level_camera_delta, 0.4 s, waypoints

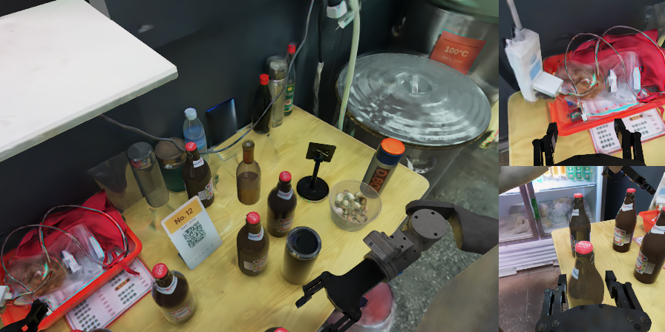R 105 573 147, -83 17 -52, -53 0 85, 50. L -408 589 148, -41 59 70, 86 -1 52, 72. Camera 798, 0 77 64, 100 0 0

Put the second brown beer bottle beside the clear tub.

R462510480500500500499
